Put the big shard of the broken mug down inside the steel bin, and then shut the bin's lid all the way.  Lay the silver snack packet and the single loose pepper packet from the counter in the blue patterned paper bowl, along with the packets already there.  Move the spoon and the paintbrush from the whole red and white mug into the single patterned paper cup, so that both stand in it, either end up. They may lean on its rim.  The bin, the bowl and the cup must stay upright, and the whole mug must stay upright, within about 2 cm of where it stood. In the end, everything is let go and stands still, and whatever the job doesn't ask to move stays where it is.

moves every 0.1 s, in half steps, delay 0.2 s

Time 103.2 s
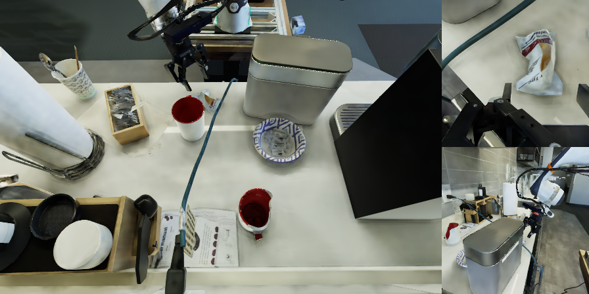C563 R487628375538584461428500430075e517492466

R511538490
R505540491
R501536488
R499532487
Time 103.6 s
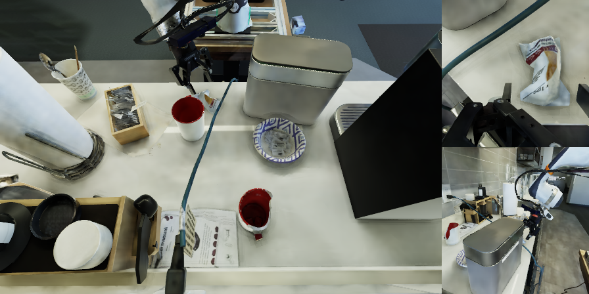C563 R491631373539583460428500430075e518493463

R501532490
R501530490
R501530490
R501528490
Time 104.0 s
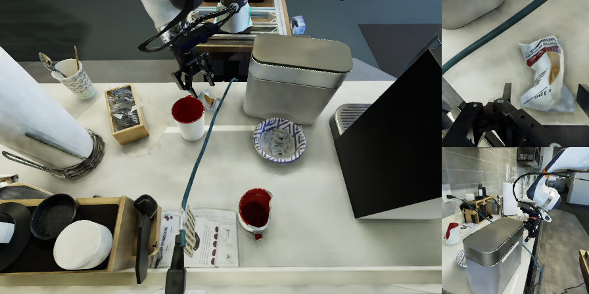C563 R492634372538583460428500430075e520495459

R498524491
R497520495
R495516497
R495512497
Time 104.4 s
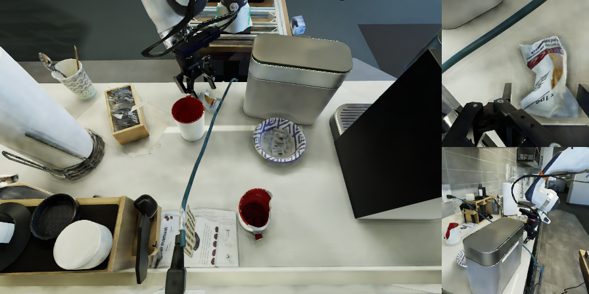C563 R493637371538584461428500430075e521496457

R495510497
R496510499
R496510499
R498508499
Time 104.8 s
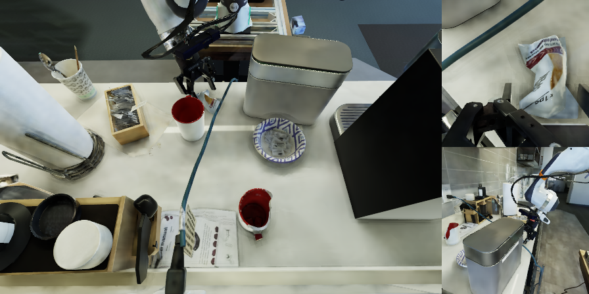C563 R492637371538584461428500430075e521497456

R498504499
hold
hold
hold
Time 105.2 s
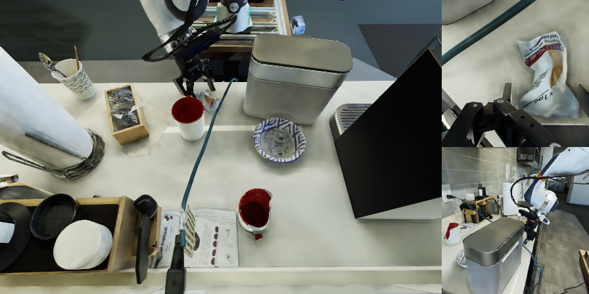C563 R492638371538584461429500430075e522498455

hold
R502498501500500500460
R502498501500500500460
R502498501500500500460
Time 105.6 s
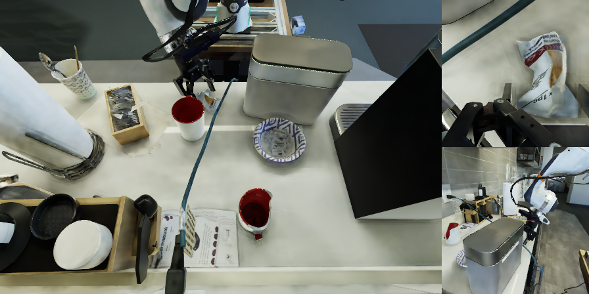C563 R492638370538584461429500430072e522498455

R502498501500500500460
R501498502500500500460
R501500502500500500460
R501500502500500500460
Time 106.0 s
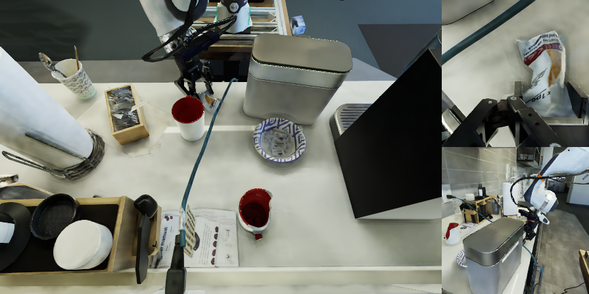C563 R492638370538584461429500430054e522498455

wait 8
R487466511
R474434518
R470392519
R475360516
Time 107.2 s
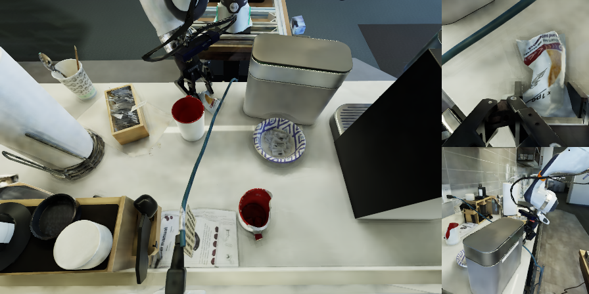C563 R491637371538585462429500429054e520496458

R489386511
R504424509
R507466512
R503494511
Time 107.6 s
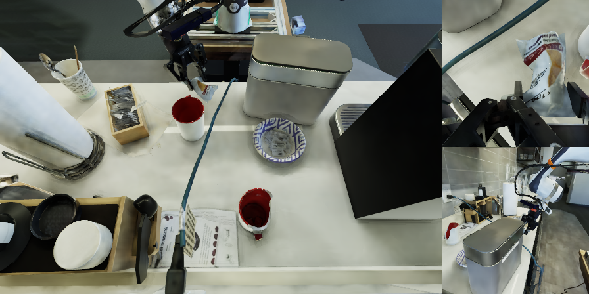C563 R488620371539583461429499429054e515491469

R498504508505502503490
R495504505505502503490
R493500502
R494498500
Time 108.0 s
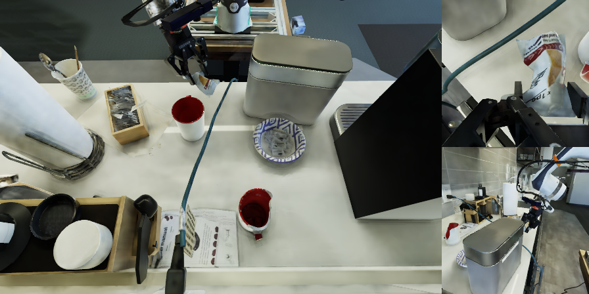C563 R489619373539583461429500429054e513490474

R494498500
R496498499
hold
hold
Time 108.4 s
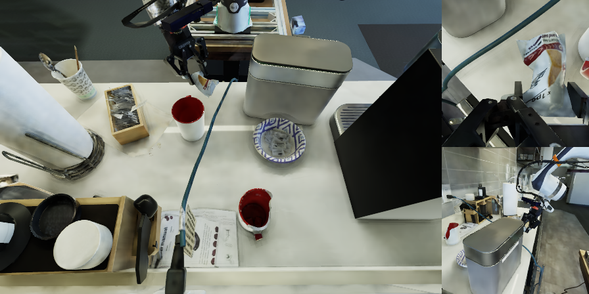C563 R488620373538584462429500430054e513490474

R501496498
R501496498
R501498498
R501498498
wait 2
R508460477503490503490
R515422459509482505490
R534402426511474505490
R548400405511470505490
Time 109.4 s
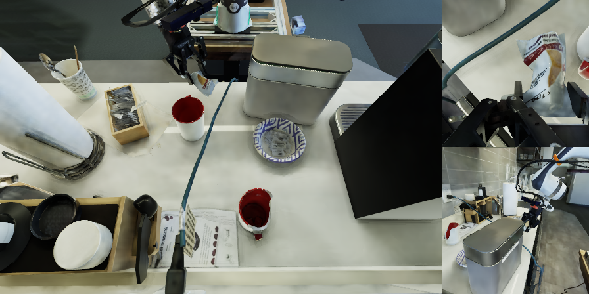C563 R488616372537586465432500427054e513490475

R553432402511470505490
R550468406512472507490
R545498409514474510490
R543516410514474510490
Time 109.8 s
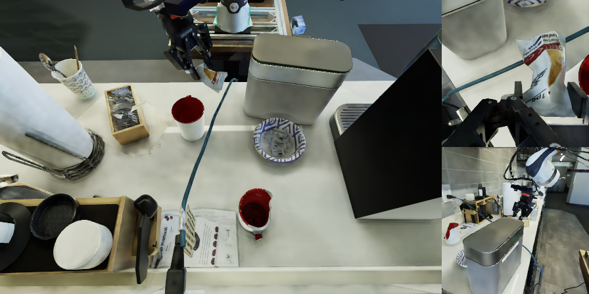C563 R496600358541587472443500418054e515490473

R543524408514474510490
R544524406512474507490
R548526407511472505490
R554530409509472505490
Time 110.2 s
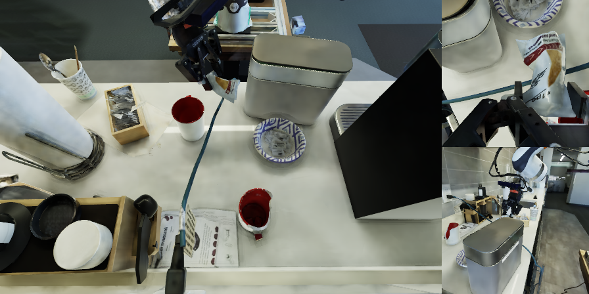C563 R503599346539590480453500412054e521494462

R557534410508472502490
R565544420508470502490
R573552429506468500490
R577558436506468500490
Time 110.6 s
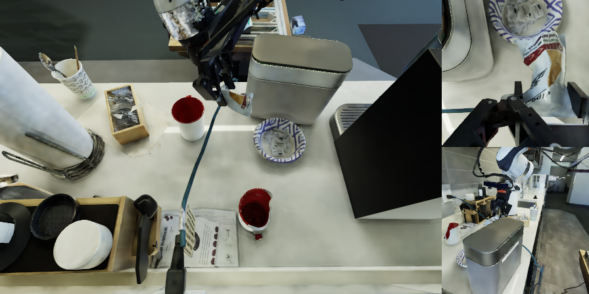C563 R511600335537592488464502407054e526501451

R582564450504468499490
R583570460504468499490
R584572471503468497490
R582576479503470497490
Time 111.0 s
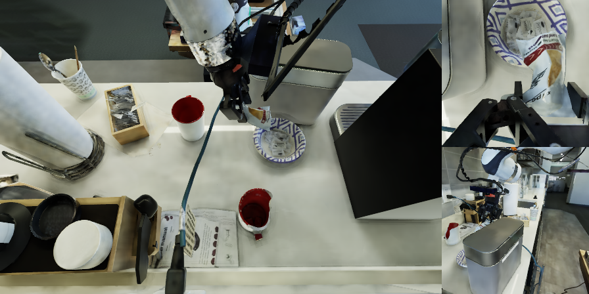C563 R523606328535593494477502403054e530507443

R581580484503472497490
R576580487503476497490
R557566488503480497490
R540566490501486496490
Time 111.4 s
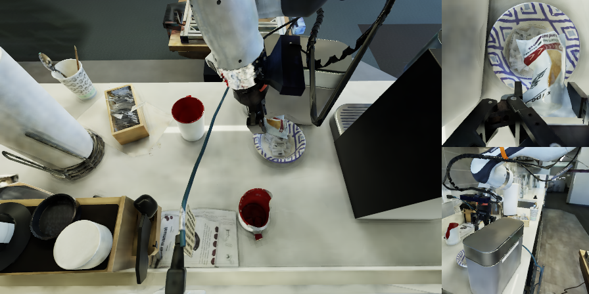C563 R534614326535594500490503401054e533512438

R527564491501490496490
R520564493499494496490
R520562493499496496490
R520556493500496494490
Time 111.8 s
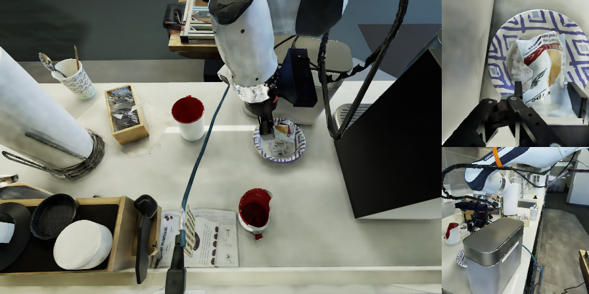C563 R538620326534594502494505400054e535515435

R520552495500496494490
R520548495498496493490
R520546495498496493490
R520544495498498491490
